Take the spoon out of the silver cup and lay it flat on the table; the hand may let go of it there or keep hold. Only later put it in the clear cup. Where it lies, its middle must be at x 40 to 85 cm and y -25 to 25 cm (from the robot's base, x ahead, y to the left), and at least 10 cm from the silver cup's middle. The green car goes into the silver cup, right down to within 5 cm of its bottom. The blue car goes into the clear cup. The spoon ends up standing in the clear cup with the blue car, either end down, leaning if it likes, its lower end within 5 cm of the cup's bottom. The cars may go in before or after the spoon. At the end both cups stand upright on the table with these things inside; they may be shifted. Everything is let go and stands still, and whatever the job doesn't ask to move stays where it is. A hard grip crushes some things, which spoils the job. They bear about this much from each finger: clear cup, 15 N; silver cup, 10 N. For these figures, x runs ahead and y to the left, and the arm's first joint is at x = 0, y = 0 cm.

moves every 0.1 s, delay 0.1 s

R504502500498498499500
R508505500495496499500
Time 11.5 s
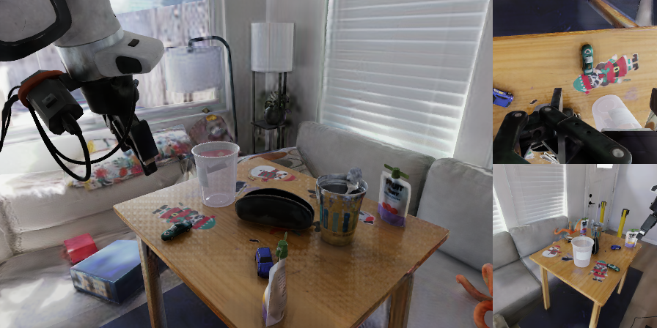C522 R451555386508595531436481575088e365506277

R519512500488490498495
R530517501482485496495
R542522503475479497490
R549525505470476498493
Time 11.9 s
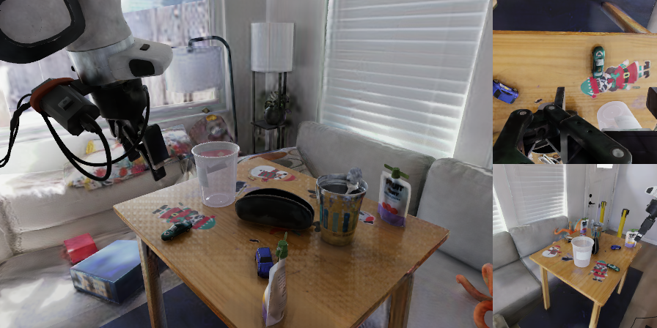C522 R454558385510596525431488571083e367504279

R554527507467473501488
R556528509466472503493
R557528510466472505488
R558527510466472507493
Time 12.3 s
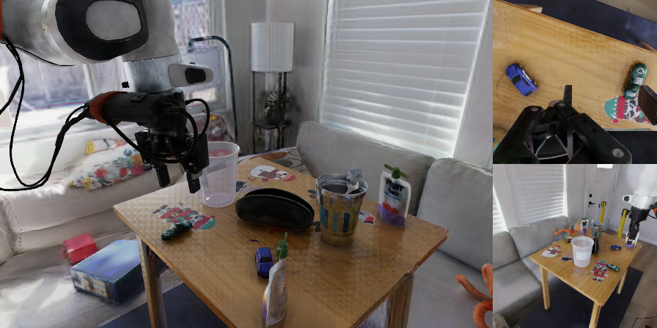C522 R470568384510599495414511549068e383494297

R558525509466472509488
R558524509466473510494
R557523510467474512494
R556523510468476514500
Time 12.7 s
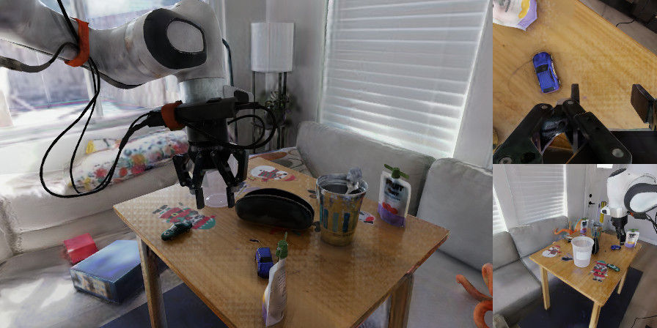C522 R485578385509594466403516518056e402493317

R550519511471480513493
R545516510475483512493
R534509510481488510493
R525502508486491508500
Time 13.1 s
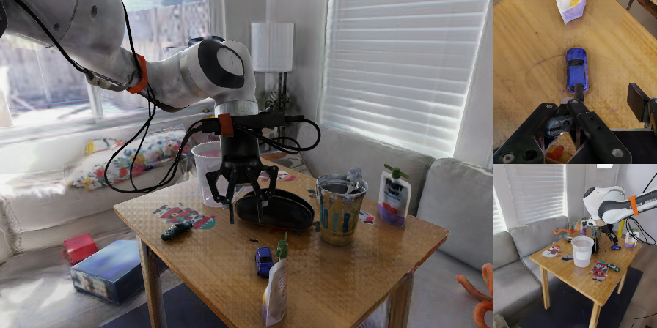C522 R498586386508582443400506494049e418499335

R516495507492495505500
R510491505495497502500
R506490503497498501500
R504490502
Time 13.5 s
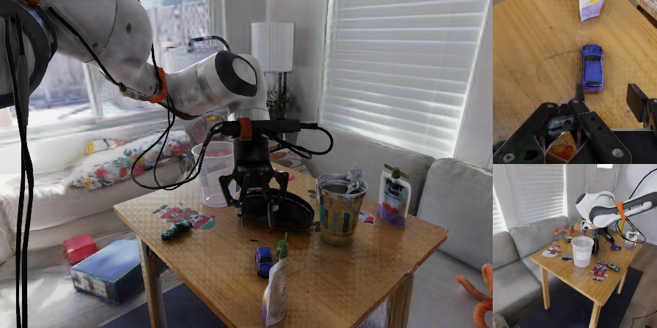C522 R502588387507578438401500489049e424504342

R503491502
R503492501
R502495502
R502498501
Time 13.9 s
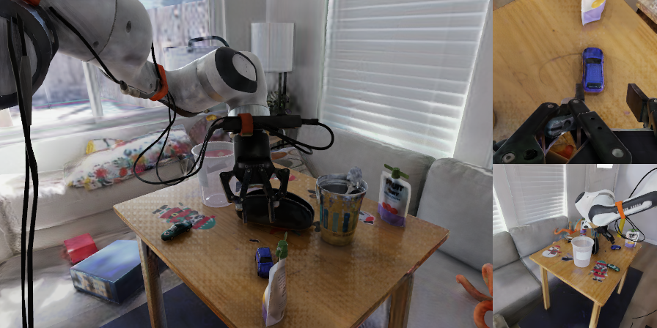C522 R503587387507577437401500488049e424504342

hold
hold
hold
hold
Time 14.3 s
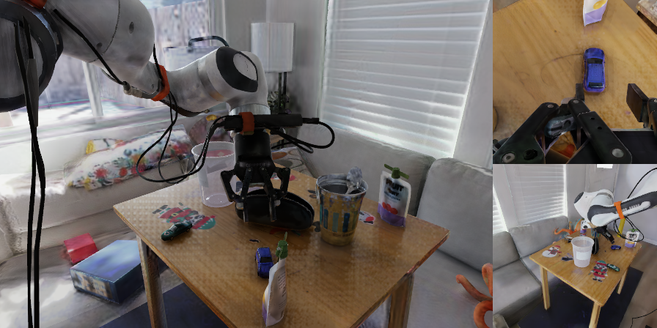C522 R503586388508576436401500488049e425505343

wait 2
R500504497500501500500
R501509494
R502522487500503500500
R504534480500505500500
R505539477501506499500
R505540478502505498500
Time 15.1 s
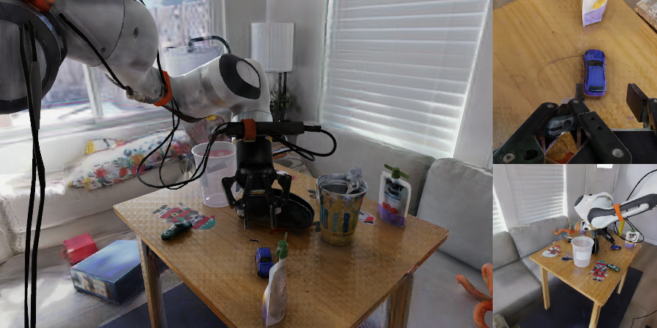C522 R503589386506575434401498489049e426505343

R503530485503504498500
R500520490503503498500
R499511495503502497500
R499508498503502497500
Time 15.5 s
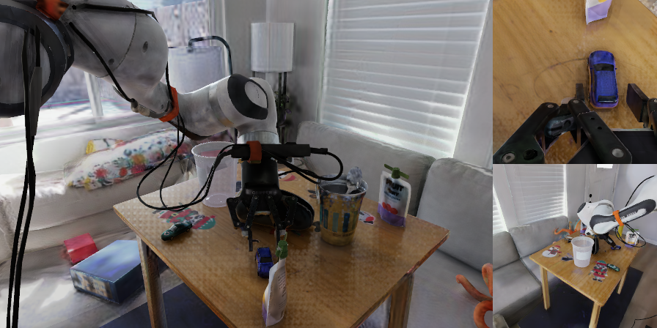C522 R505598381503575433400497492049e428506343

R499507498503502497500
R499506498503501498500
R499506498503501498500
R499506498503501498500
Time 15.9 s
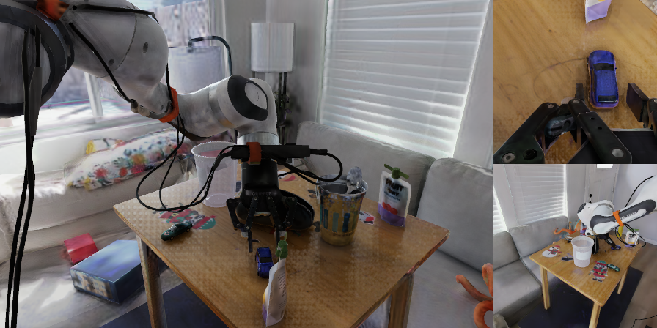C522 R505598381504575434400498492049e428506343

R499505497503501498500
R498503496
R498500496502501499489
R498499498501501500489
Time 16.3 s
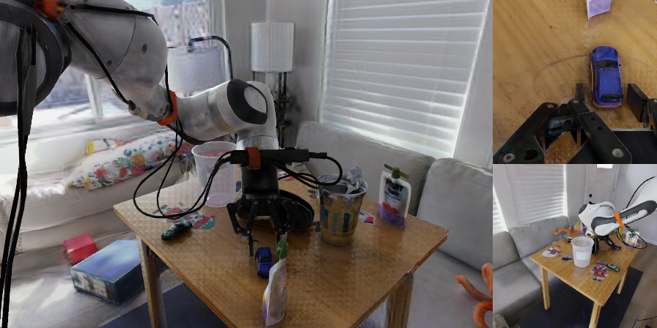C522 R505600380505576435400500493047e427505342

R498499499501501500492
hold
R499502501500500501462
R499502502500500501462
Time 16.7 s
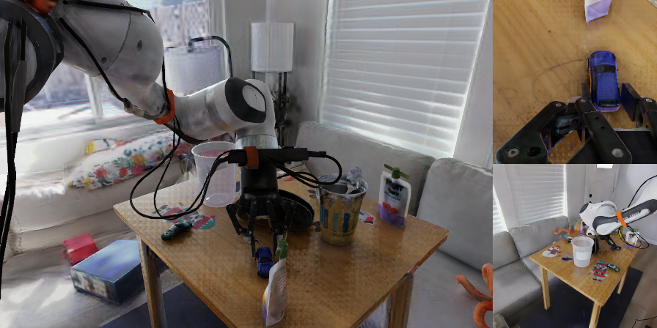C522 R505599379505576435400501493036e426504341

R499502502500500501465
R500502502500500501470
R500502502500500501470
R500502502500500501470
R500502502
R500502502
R500502502
R500502502
R500502502
R500502501
R500502501
hold
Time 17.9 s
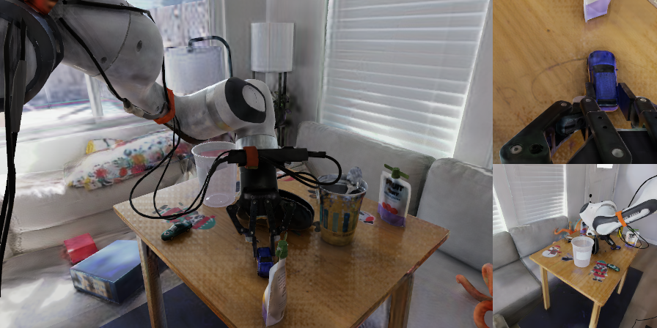C522 R505600380505577436400500493030e426504341

hold
hold
hold
hold
R499502499
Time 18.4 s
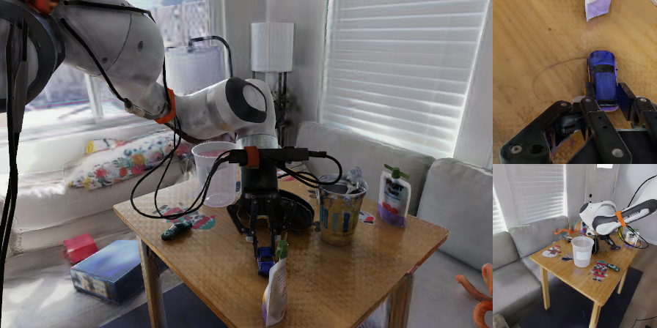C522 R505600380505577436400500493030e426504341

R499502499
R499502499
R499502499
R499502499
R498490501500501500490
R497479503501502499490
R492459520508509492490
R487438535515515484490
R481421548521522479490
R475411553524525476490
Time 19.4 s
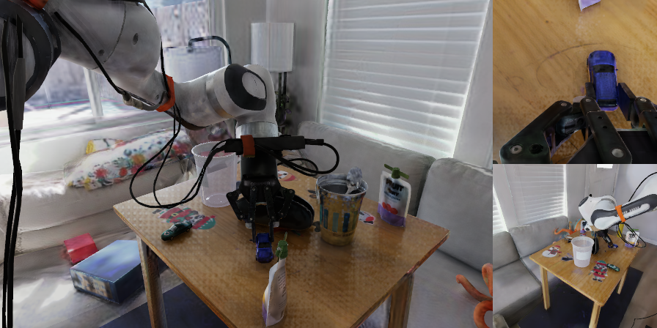C522 R505596385504581441400504499030e426504341

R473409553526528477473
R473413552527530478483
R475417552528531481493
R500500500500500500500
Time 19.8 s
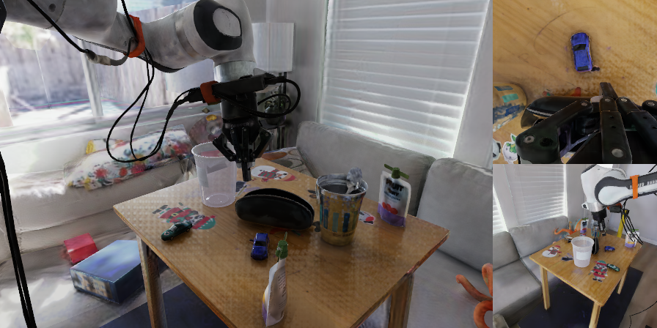C522 R497572404509593463406521529000e417499335

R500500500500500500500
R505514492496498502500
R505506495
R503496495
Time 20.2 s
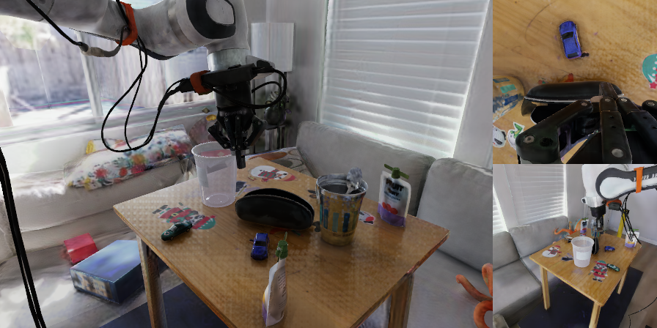C522 R495568410509595470409521537000e416498335

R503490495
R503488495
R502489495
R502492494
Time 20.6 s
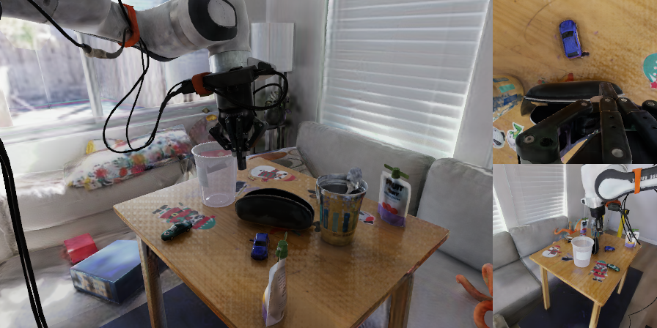C522 R495568410509595470410521537000e417499335

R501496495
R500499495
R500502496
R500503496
